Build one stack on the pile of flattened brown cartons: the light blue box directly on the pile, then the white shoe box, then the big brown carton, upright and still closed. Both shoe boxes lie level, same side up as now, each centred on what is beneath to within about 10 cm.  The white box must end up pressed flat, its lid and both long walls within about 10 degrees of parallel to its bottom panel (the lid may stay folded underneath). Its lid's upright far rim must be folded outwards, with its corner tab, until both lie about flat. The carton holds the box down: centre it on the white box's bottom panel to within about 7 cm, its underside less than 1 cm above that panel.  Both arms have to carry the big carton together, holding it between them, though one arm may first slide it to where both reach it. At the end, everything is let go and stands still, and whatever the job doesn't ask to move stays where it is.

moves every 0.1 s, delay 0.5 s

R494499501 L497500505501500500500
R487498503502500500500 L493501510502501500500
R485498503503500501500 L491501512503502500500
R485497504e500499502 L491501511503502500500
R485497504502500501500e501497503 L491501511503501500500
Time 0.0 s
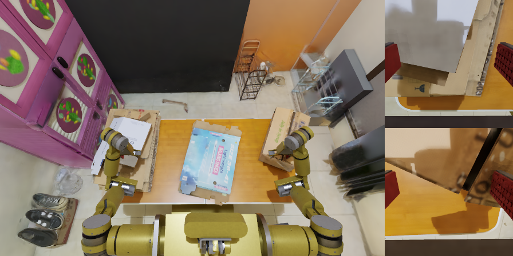C566 R625793335503600500600497497084e635764291 L406793337500600502600500501084e395764292

R487497503503500500500 L492502512503501501500e484496497
R486497503 L492502511503502501500e483496497
R485498504502500500500 L490502510502502500500
R485498504502500501500 L491501511503501500500
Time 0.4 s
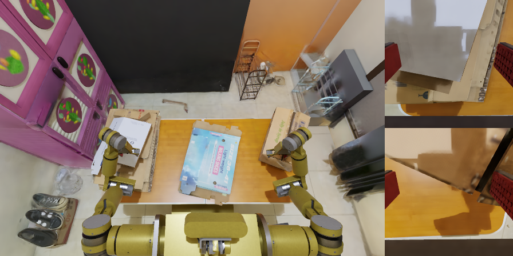C566 R620793336502600502600498496084e633765292 L403793342501600506600499500084e392764292

R485497503502500501500e500498502 L491501512503501500500
R485497503503500501500e502497503 L491502511503502500500
R486497503 L491502511503501501500
R485498503502500500500 L492502511502501501500
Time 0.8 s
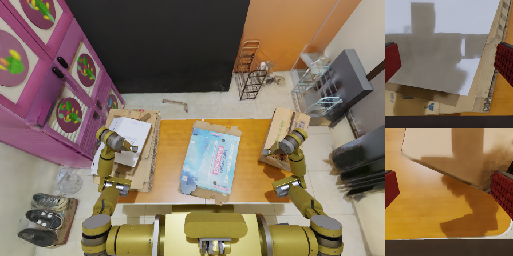C566 R615792337502600505600498495084e631764293 L400793347501599511600499498084e387763291

R485498503503500500500 L492501511502502500500
R485497503 L491501511503502500500
R485497504502500501500e500496504 L491502511503501500500
R485498504e503497503 L492502512503501500500
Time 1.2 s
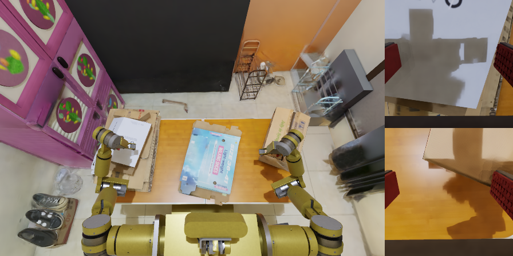C566 R610791338501600508600500495084e629764293 L397793352502599516600498497084e384762290

R487498503503500500500 L492502511503502500500
R485498503503500500500 L491502511
R485498503503500501500 L491502511502501501500e500500500
R485498503 L492501512503501500500e501502499
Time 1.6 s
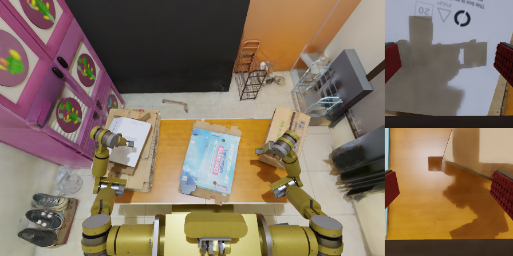C566 R603790339500599510600500493084e627764294 L394793357503598521600498495084e381761289

R485498503502500501500e500497503 L492501511503501500500
R485498503503500500500e502497503 L491502511503502500500
R486498503503499500500 L491502511503502500500
R485500503503499501500 L491502511503501500500
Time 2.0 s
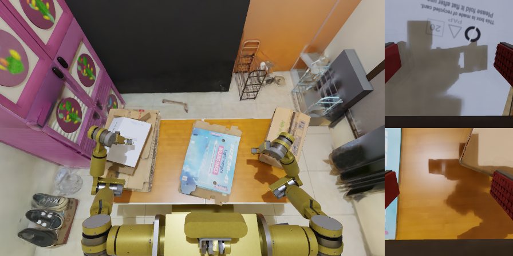C566 R599790340500599513600501493084e626763295 L391794362503597524600498494084e380761288

R486501503503500501500 L492502511503501501500
R486501502503500500500 L492502511502501501500
R486501502503499500500 L492502511502502500500
R486502502503499501500e501500500 L492502511503502500500
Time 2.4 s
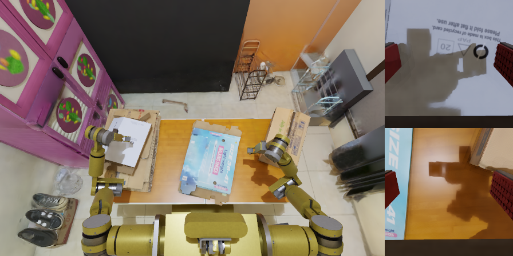C566 R593789341500599517600501493084e625763296 L387794368505595530600498492084e379761287

R486502502504500501500e501500500 L491502511503501500500
R486502503504500500500 L491502511503501500500
R486502502503499500500 L492502511503501500500
R486502502503499500500 L492502511502502500500
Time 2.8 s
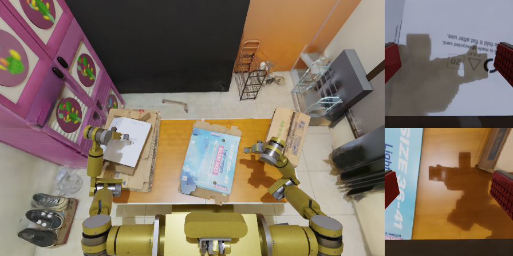C566 R588790342500598521600502493084e623764296 L384794373505594534599498490084e377761286

R486504502504500501500 L492502511502502500500
R486505502504499501500 L491502511503501501500
R487505502504499500500 L492502511503501501500
R487504502504500500500 L492502511503502500500
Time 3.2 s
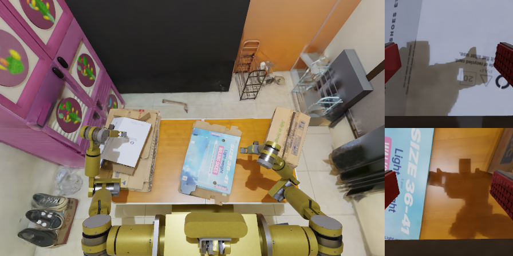C566 R583791343499597525600503492084e623764295 L382794378506592539599498489084e376761285

R487505501504499501500 L492502511
R486505502504499501500e488511490 L491502511502501500500
R485505501504500501500 L492502512503501500500
R487506501504499500500 L492503511503501500500
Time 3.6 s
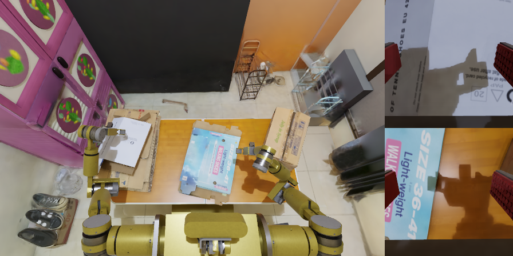C566 R578792344498595530600504493084e621766294 L379794383508590543599498487084e375760285

R487507501504499500500 L492502511503502500500
R487507501505499501500e490512487 L491502511503502500500
R487507502505499501500e488514484 L492502511503501501500
R485508500504499501500 L492502511502501501500
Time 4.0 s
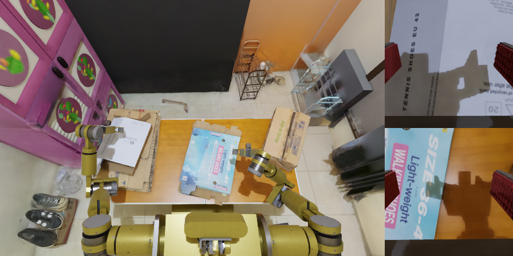C566 R573795345498593536600505493084e618770291 L375795388509588547599498486084e374759285

R486507501504499500500 L492503511502502500500
R487507501505499500500 L491502511503501500500
R487507501505499501500e489512482 L492502510503501500500
R488507501504499501500e486514479 L493502511503502500500
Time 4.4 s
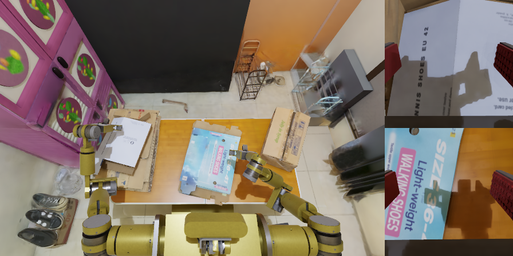C566 R569798345498591542600506493084e616773287 L372795393510585551599498484084e373759284

R486508500504499501500 L492502511503501500500
R486507501505499500500 L492503511502501500500
R487507501504499500500e491509483 L492503511502502500500
R487507501504499501500e488511479 L492502511503501500500
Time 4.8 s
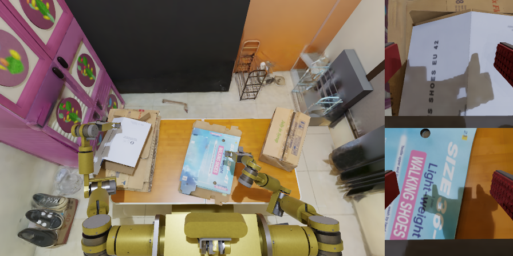C566 R564800346497588548600507495084e615776283 L369795398511583555598498482084e372758285

R486508500504500501500 L491502511503501501500
R487507500505499500500 L492502511503502501500
R487506501505499501500e493509480 L492502511503501500500
R488508500505499501500e491510474 L495503506
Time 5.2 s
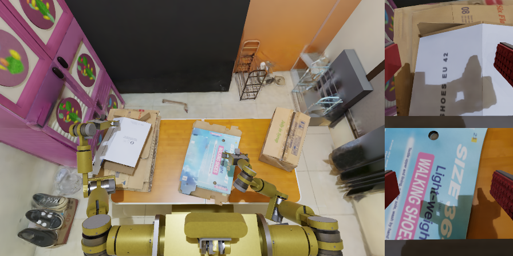C566 R558804347496584554600507496084e611781275 L366795404513580559598498480084e371757285

R486509498505498501500 L498502501
R487509498505498500500
R487509499506498500500e496508474
R487509499506497500500e493509468 L500502499
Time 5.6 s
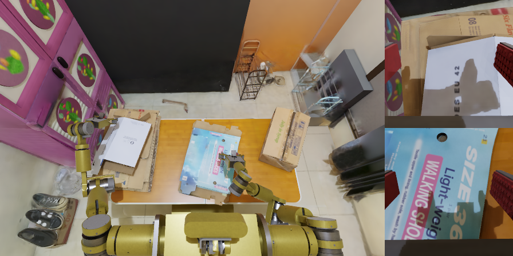C566 R554807348495580560600508497084e609784268 L363796409514576563598499479084e371756286

R488509497505498501500
R490508497506497501500
R491509495507496500500e505506470
R491511494507496500500e503507463
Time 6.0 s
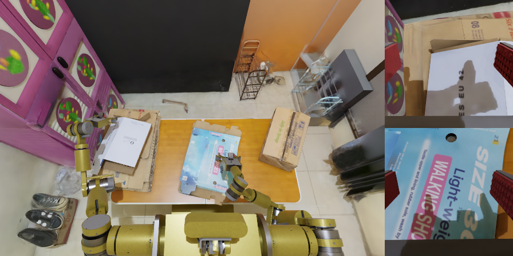C566 R549811348494575566600509500084e609788259 L362796409514576563598499479084e371755286

R489512492507496501500
R493507495505497500500
R497507493505496499500e504502472
R497507492507494500500e509502463
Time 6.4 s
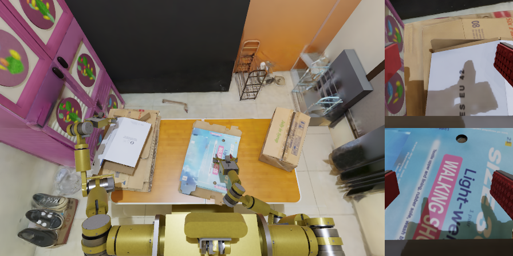C566 R545814347490568573599509505084e610791249 L362796409514576563598499479084e371755286

R498511487506494500500
R498509489506494500500
R498508491506494500500e512498472
R499506491506495499500e506497467
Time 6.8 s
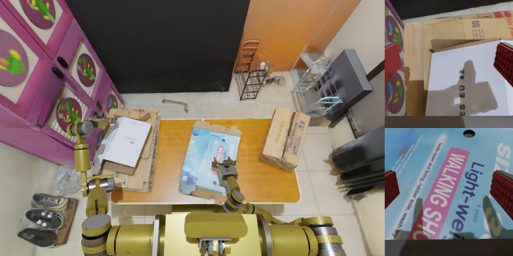C566 R543818345488562577599508509084e614792239 L362796409514576563598499479084e371755286

R500507490504496500500
R499505493504496500500
R499504494504496500500e503496478
R499504494504496500500e498495474
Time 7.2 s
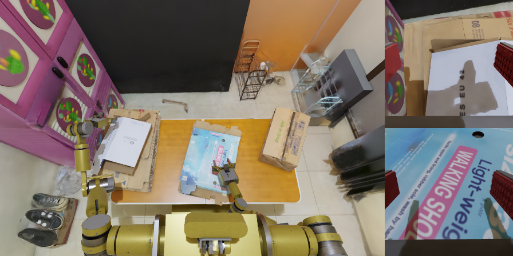C566 R542821341480553582598507520084e620792227 L362796409514576563598499479084e371755286

R500504494502498500500
R499503495502498500500
R498502496503497500500
R498502496503497500500e499496486
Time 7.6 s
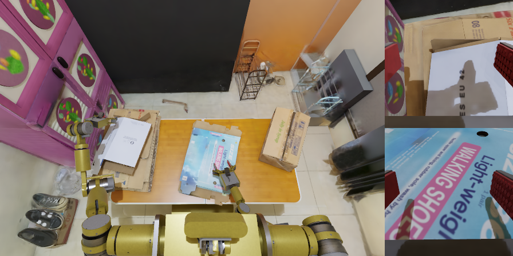C566 R543823338475548584597505526084e624791218 L362796409514576563598499479084e371755286

R498501496502497500500e495496484
R499502496501498500500
R498501497502498500500
R498501497
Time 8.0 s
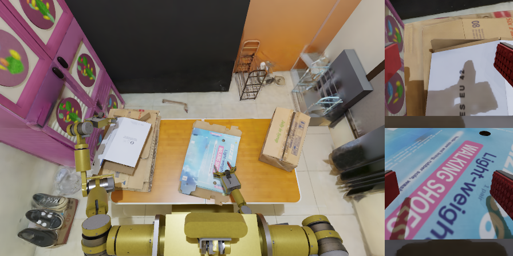C566 R543825337474545585596504528084e624790212 L362796409514576563598499479084e371755286

R498501497502498500500
R497500498
R498500498e497498492
R497500498501498501500e497498492
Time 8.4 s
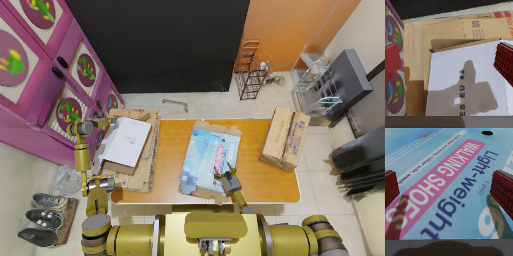C566 R543826335471543586595502531084e625788208 L362796409514576563598499479084e371755286

R498500498
R498500498502499500500
R497500498
R498501497501498500500
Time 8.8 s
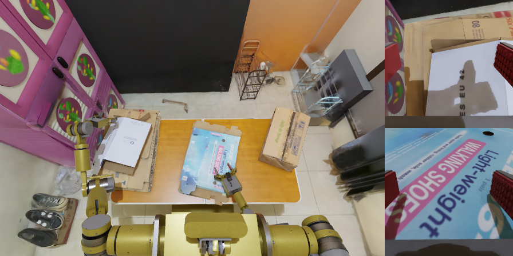C566 R544827334470541586594501533084e627788207 L362796409514576563598499479084e371755286

R498500498502498501500
R498500498
R498501498501498500500
R497500498
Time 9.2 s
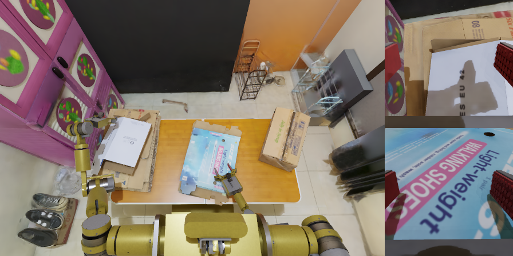C566 R544827333469539586594500534084e627787205 L362796409514576563598499479084e371755286

R497499499
R497498500
R497498500
R497499500
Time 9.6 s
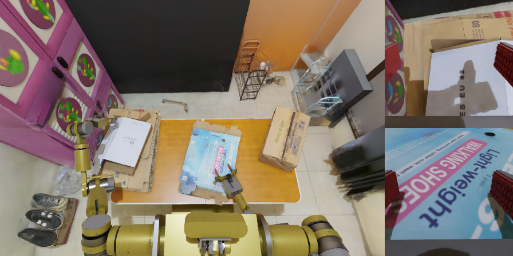C566 R544828333467538586593500536084e628787204 L362796409514576563598499479084e371755286

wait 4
R500501500
R500502500
R500503500
R500503500
R500503500
R500503500
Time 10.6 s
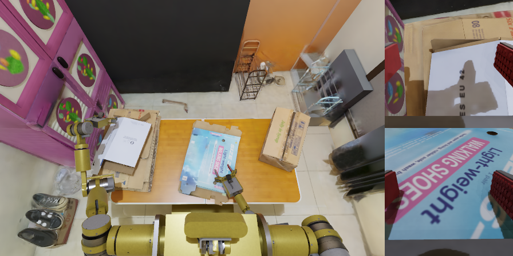C566 R544828332466538586593500536084e629786204 L362796409514576563598499479084e371755286

R500500500
R500500500
hold
hold
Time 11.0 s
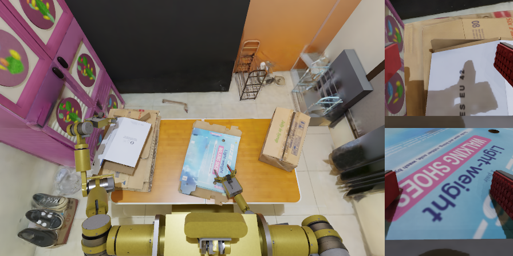C566 R543829332466538586593501536084e629787205 L362796409514576563598499479084e371755286

hold
hold
R500501500 L501505504500500500460
R500502500 L502509507500500500460
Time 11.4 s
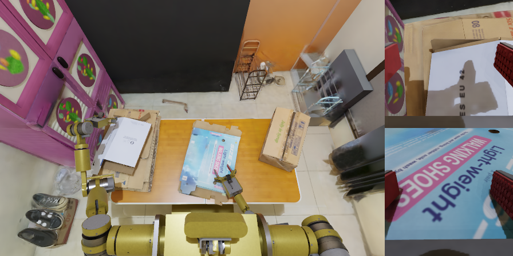C566 R543829332466537586593501537084e629787205 L362796409514576563598499479084e371755286

R500502500 L502511508500500500460
R500502500 L501511509500499500460
R500502500 L502511509499499500463
R500503500 L503509507500500500476
R504502497 L503508508500500500495
